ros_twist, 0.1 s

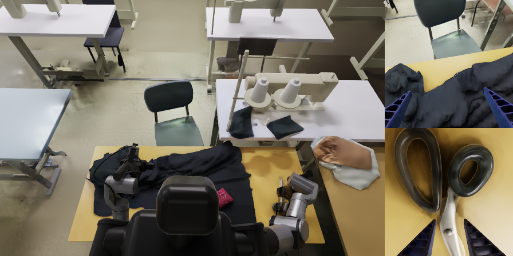R 308 -567 15, 2 -1 -100, 33 94 -1, 41. L 436 233 244, 79 -9 -61, -12 -99 0, 103. Camera -83 -34 1297, 56 0 -83, 1 -100 1

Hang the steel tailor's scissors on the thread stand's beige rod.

right_twist: {linear: {x: 0.000, y: -0.004, z: 0.033}, angular: {x: 0.05, y: 0.04, z: -0.03}}
right_gripper: {position: 0.078}
left_twist: {linear: {x: 0.000, y: 0.000, z: 0.000}, angular: {x: 0.00, y: 0.00, z: 0.00}}
left_gripper: {position: 0.103}
